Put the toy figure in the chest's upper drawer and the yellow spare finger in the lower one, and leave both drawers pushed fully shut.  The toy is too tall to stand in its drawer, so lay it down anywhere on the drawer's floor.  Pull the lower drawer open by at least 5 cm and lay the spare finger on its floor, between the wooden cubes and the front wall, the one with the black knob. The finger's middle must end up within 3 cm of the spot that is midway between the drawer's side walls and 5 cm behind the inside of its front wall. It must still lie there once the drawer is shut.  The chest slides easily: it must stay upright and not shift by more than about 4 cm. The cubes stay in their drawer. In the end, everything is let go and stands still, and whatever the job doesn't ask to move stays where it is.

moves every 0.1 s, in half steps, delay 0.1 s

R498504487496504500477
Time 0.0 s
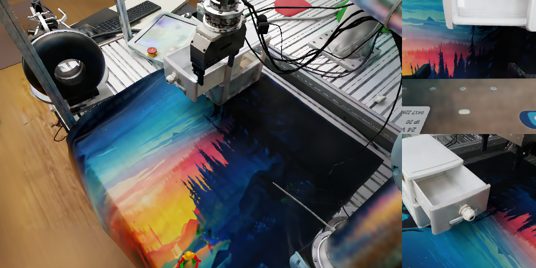C554 R515620385500600499426499433109

R498508473494506499477
R495518436483516497487
R492526408475522494500
R489532378468530492500
R487536369466532491500
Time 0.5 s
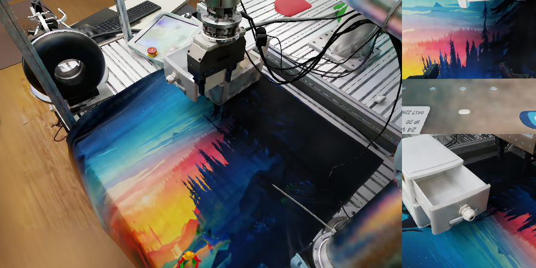C554 R514624373502599487418494442085

R488538361463536491500
R487536358463536491500
R489536359463536491500
R487536362463534491500
R487534365465534492500
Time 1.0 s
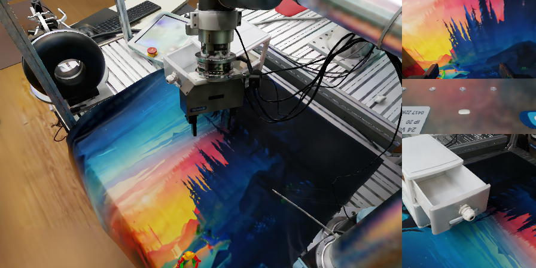C554 R511633341501591458405488470085

R486534364465534492500
R488536361463536491500
R487536358461536490500
R486536359463536491500
R486534364465534492500
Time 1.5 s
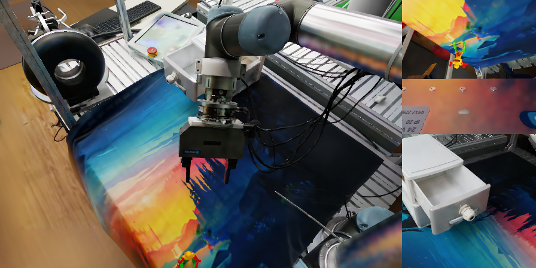C554 R508642309492574434400491502085

R487532377468532492500
R488530387469528493500
R492520422480520495500
R494512449488512497500
R497504482496504500500
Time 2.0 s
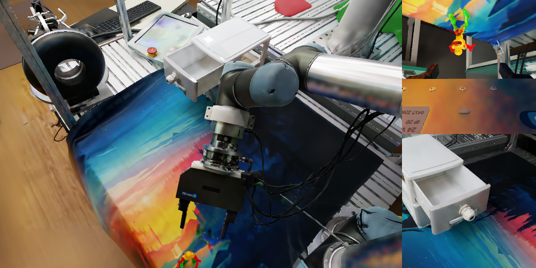C554 R506648284480558421403500525085

R498502492
hold
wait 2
R495504497
R492510495
R484524488
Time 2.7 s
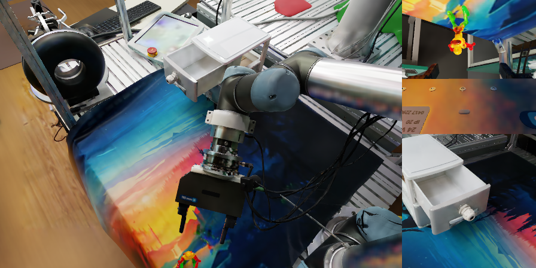C554 R505649282479557421403500526085

R480534483
R476546474
R479552470
R483550466
R488542467
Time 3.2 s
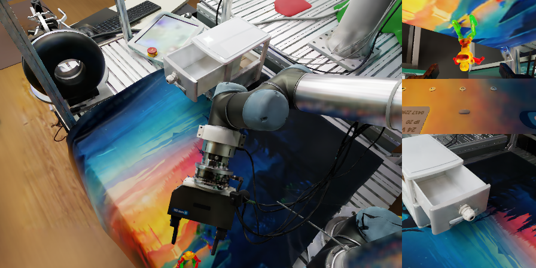C554 R501658277479557421403500526085

R493530470
R494524475
R496514483
R496510488
R499504494500500500460
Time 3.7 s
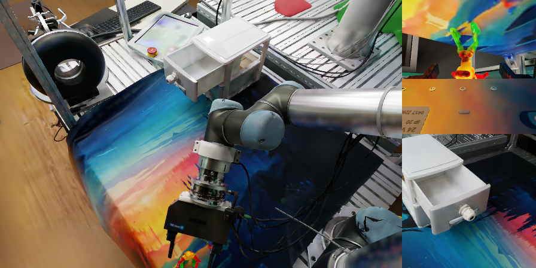C554 R499664272479557421403500526085

R499502497500500500460
R501500498500500500460
R501500498500500500473
R500500500500500500484
R500500500500500500484
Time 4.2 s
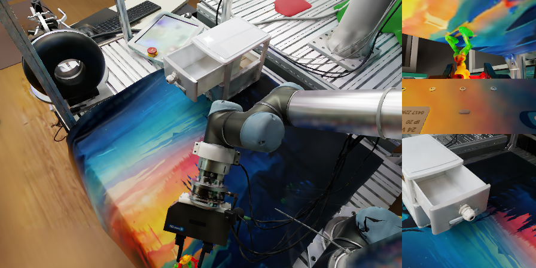C554 R499664271479557421403500526042

R500500500500500500484
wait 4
R500492500
R500486500
R500464514506496501490
R500448531511494502490
R501430559521486504490
R502426577526480507490
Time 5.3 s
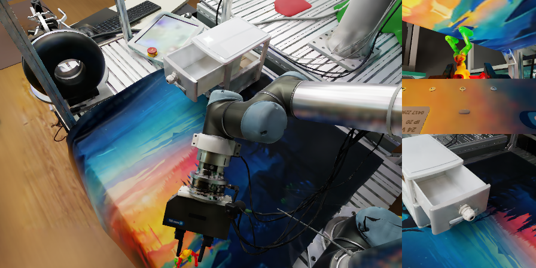C554 R499657274480561423403498523041

R501420597534474509490
R502420603539472510490
R501418612541472509490
R501418612541470509490
R500422613540472508490
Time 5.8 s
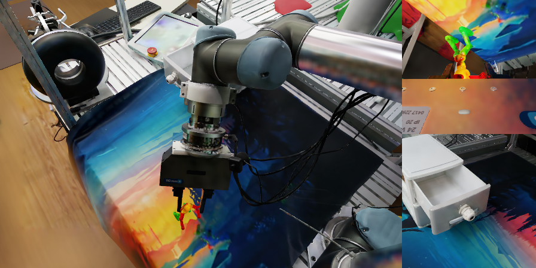C554 R499639297490579440401488501041

R500430613537472509490
R503442617535474508490
R502452621532474508490
R501462630534476507490
R500466637532476508490
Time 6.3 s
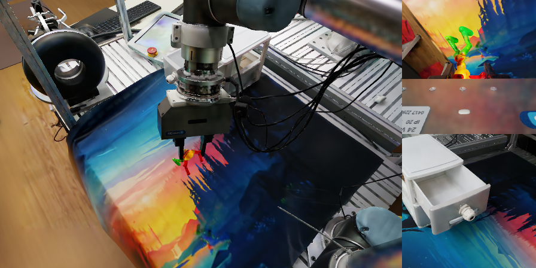C554 R499625324494593464404484475041

R500470637531478507490
R501470635531478507490
R500470632531478507490
R500470632531478507490
R500476637529480506490
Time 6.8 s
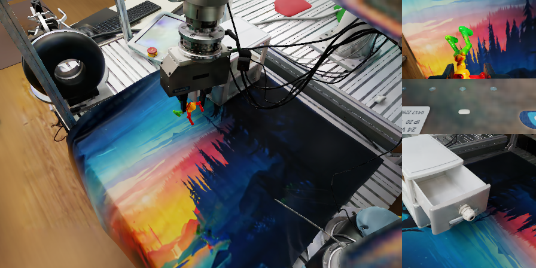C554 R499617355493599487412488455041

R500480639527480505490
R500492639525482506490
R500500637523484505490
R501510635518486504490
R500510637518488504490
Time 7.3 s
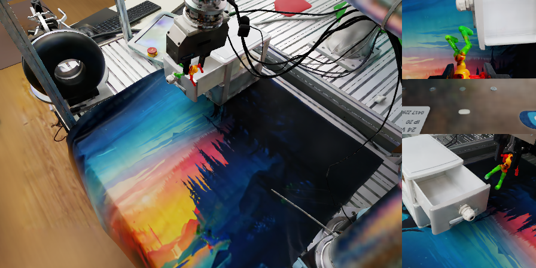C554 R499615386488599506420494440041

R501512623517488503490
R500510610515490502490
R502508577509492501490
R501506552506496501490
R501502522
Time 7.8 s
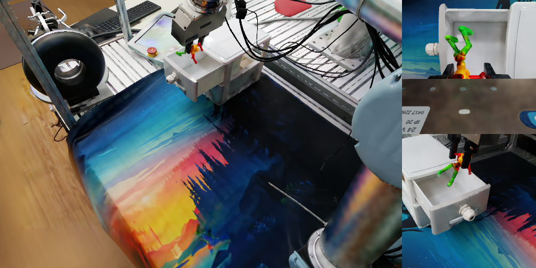C554 R499617410485598516425499434041

R499500509
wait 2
R502510501
R502518501
R502538501
R500552500
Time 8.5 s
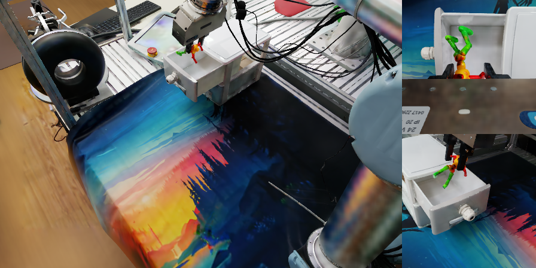C554 R499619412485597517425500433041

R500568500
R500576500
R500574500
R500566500
R500548500
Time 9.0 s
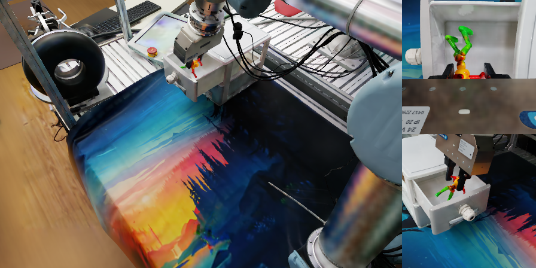C554 R499634412485597517425500433041

R500538500
R500522500
R500516500
R500508500500500500514
R500506500500500500514
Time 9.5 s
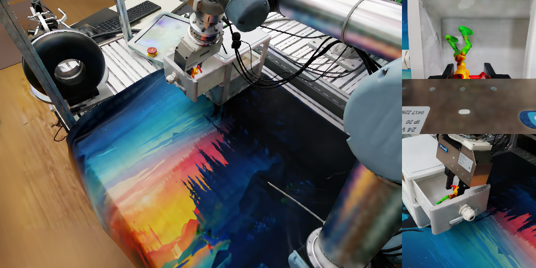C554 R499640412485597517425500433043

R500502500500500500510
hold
hold
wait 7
R500488500
R500478500
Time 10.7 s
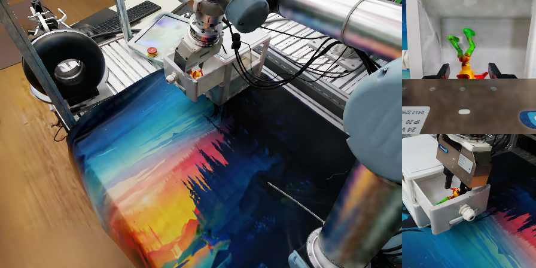C554 R499641412485597517425500433054

R498452499498498499500
R497432498499496497500
R490426494497480489506
R486436489497468482506
R477458483494450472500
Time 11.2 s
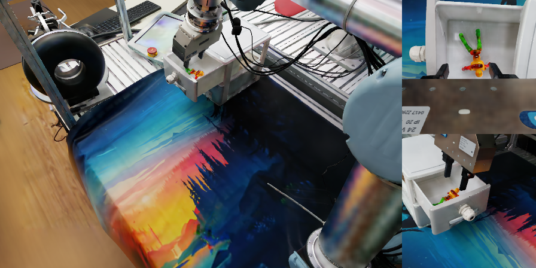C554 R499631412487598515428501431057

R473476479491444469500
R468488475488434462500
R468490475488432462500
R468490475489432460500
R469492478490434463500
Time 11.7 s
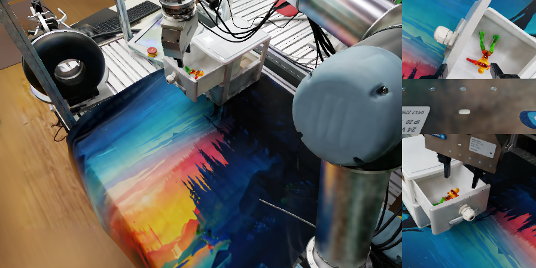C554 R492624406510599506474508404060

R469492478491434461500
R469496478491432461500
R469504478497432463500
R470514479502432463500
R473530483508434468500
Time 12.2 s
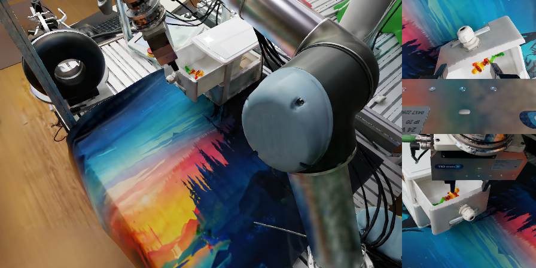C554 R484624401535593513529503404060

R475544484513436468500
R486558492512450477500
R494560499511462483500
R510558511505482492500
R520550517502492497500
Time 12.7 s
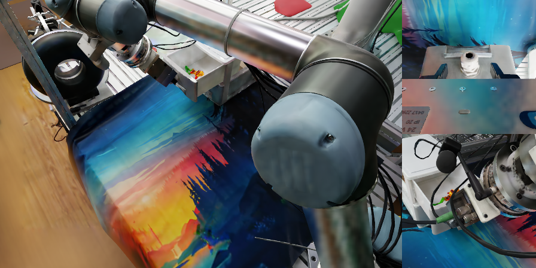C554 R481637399543583536565500424060

R535530531
R542518538
R550504545
R556500549
R562494555
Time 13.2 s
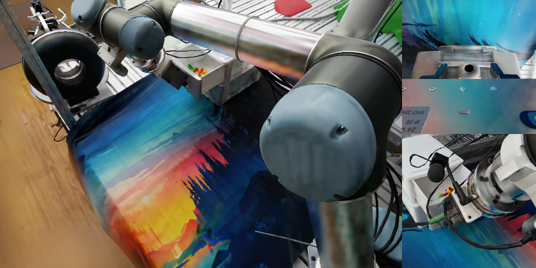C554 R488643406543582537566499425060

R564494556
R562494555
R559494553
R551494546
R544494539
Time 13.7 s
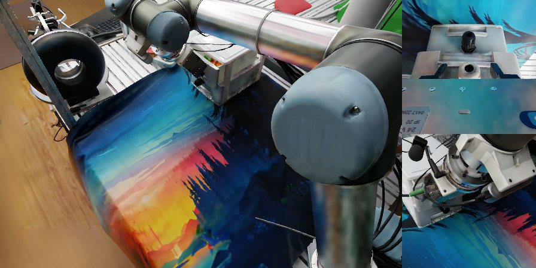C554 R503643419543582537566499425060

R532496527
R525496520
R514494511
R511494509
R506494506
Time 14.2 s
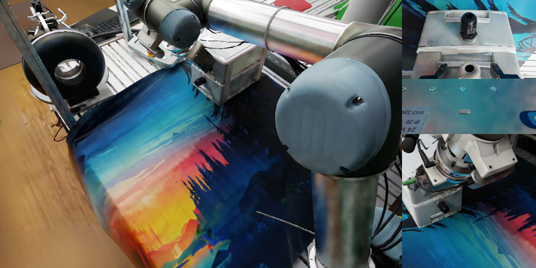C554 R508643424543582537566499425060

R504494505
R502494501
R502494501
R502494501
R502496501
hold
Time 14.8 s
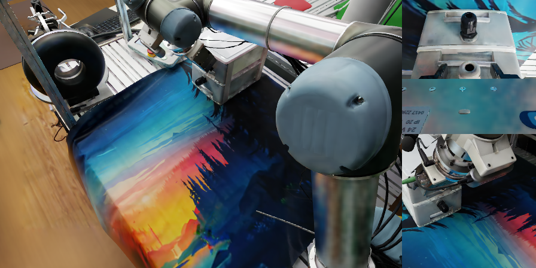C554 R509643424543582537566499425060

hold
R493502496
R489504491
R473516476
R460528466
R453548459
R456562461
R465570469
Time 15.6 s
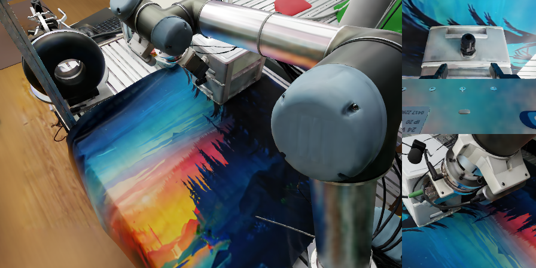C554 R502647419543582538566500425060

R474570477
R485554486
R492538490
R497520493
R498512496
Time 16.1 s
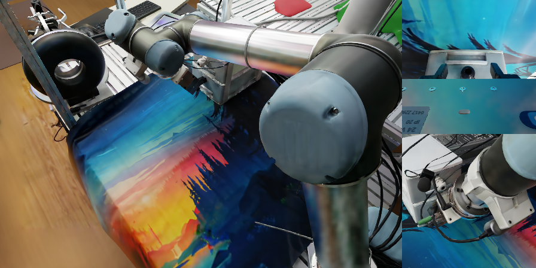C554 R498658415543582538566500425060

R498508496
R498508496
R498506496
R498506496
R498506499
R498504499
hold
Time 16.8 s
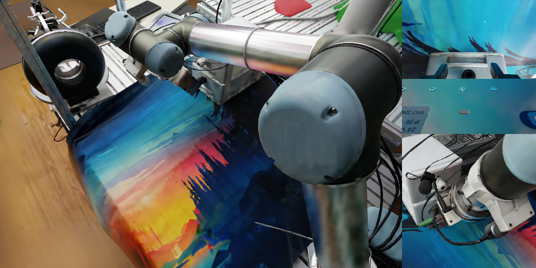C554 R498659415543582538566500425060

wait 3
R505504503
R511506509
R522512518
R530516528
R533518530
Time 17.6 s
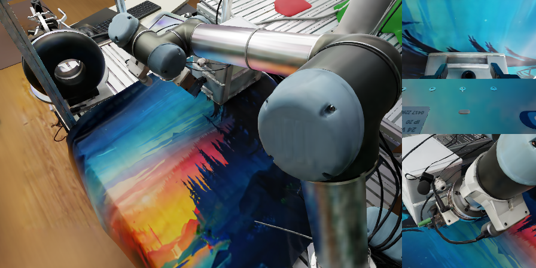C554 R500661417543582537566499425060

R531514529
R522510518
R514504511
R504500505500500500460
R502498504500500500460
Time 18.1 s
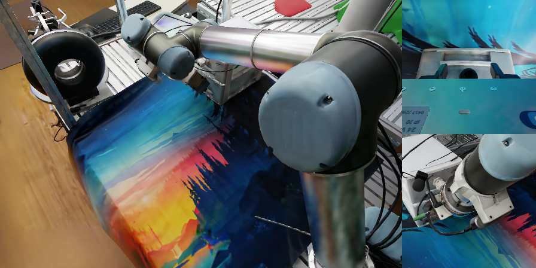C554 R505664421543582537566499425053

R501498503502500501465
R502498501500500500483
R502498501502500501486
R502498501500500500486
R501498503500500500486
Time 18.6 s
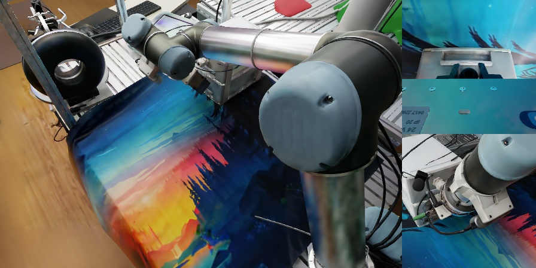C554 R505664421543582538566500425025

hold
hold
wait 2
R493498496
R487498490
R471500475
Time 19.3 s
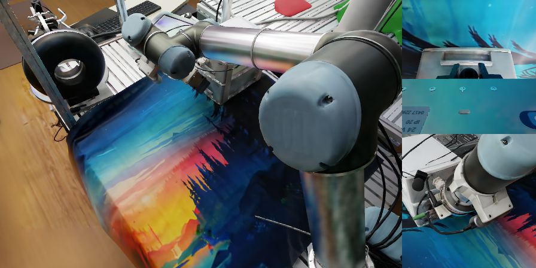C554 R505664421543582537566499425025

R461500464
R445500452
R439500446
R434500443
R436500444
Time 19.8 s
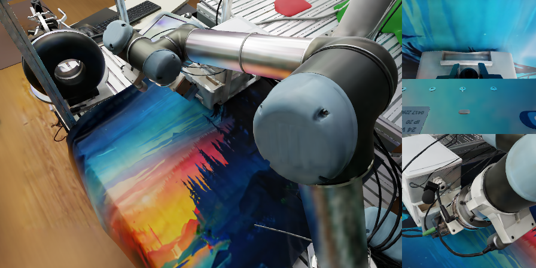C554 R496664413543582537566499425025

R434500443
R434500440
R441500447
R449500454
R465500469
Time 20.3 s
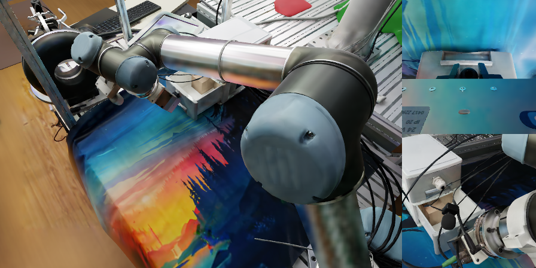C554 R482663400543582537566499425025

R474500477
R489500488500500500526
R494502494500500500526
R499502497500500500518
hold
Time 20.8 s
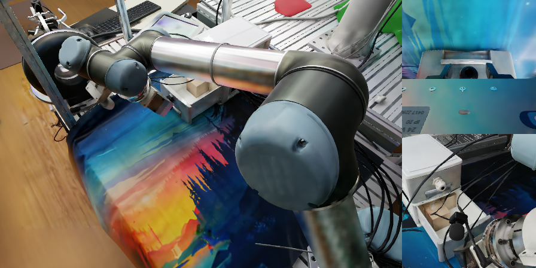C554 R476663396543582538566500425048

hold
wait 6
R496490495
R491482492
R484456481499502502500
R480436471499504502500
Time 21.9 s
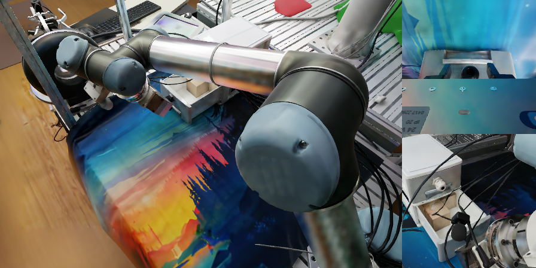C554 R476661395543582537566499425050

R500420458497510505500
R521418454496514510500
R566430454494520513500
R595446458493522512500
R620460459493522512500
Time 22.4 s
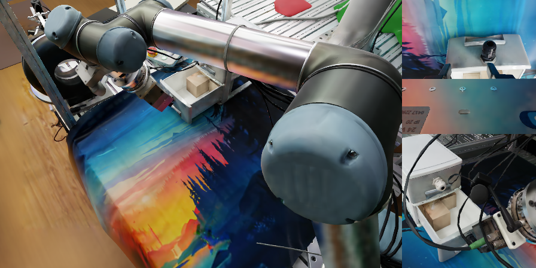C554 R481646385542586530558500419050

R620464462493520512500
R627466463494520513500
R627464463493522512500
R630464461494522513500
R629466460493522512500
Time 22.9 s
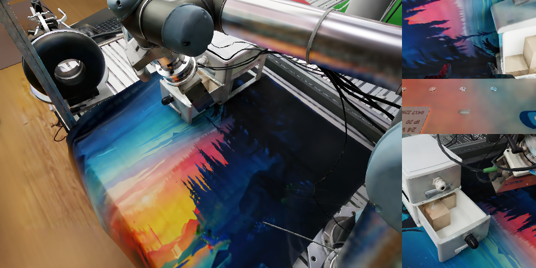C554 R510638376538591518544500410050

R628468462493522512500
R625468462493522512500
R628474462493522512500
R629478460493522512500
R629490460493520512500
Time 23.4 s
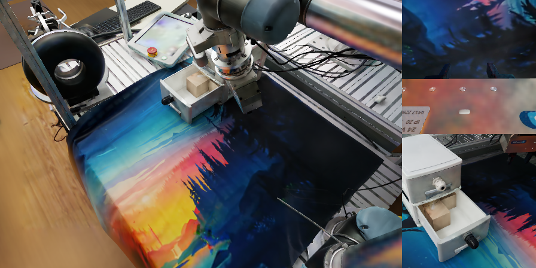C554 R539632367531595506527497404050

R628496462495520511500
R629504460494520510500
R630504461494520510500
R632506458493520512500
R634506459494520513500
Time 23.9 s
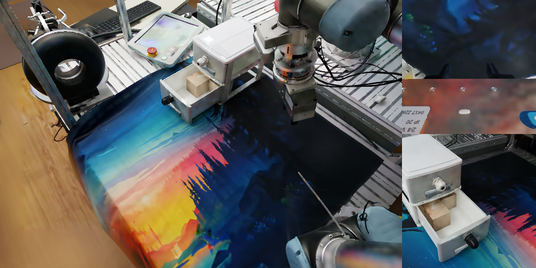C554 R569631357523597496512494401050

R631508459493522512500
R628508462494520510500
R629508460494520510500
R631506459493520512500
R632508458493522512500
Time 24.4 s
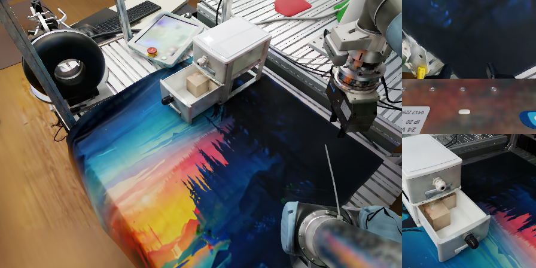C554 R599633348513599488496489401050

R631508459493522512500
R615514447494520510500
R600518438494518510500
R572532415495516508500
R558542399495516508500
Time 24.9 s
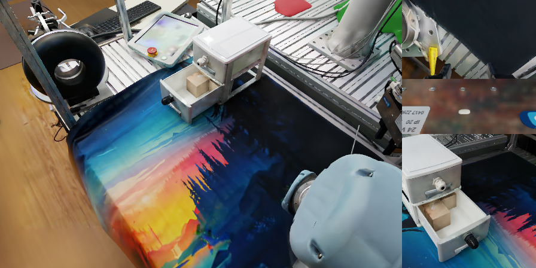C554 R626637336501598482481482403050

R537552388495514508500
R528554388496512507500
R514550405497508505500
R510544424499506502500
R504530455
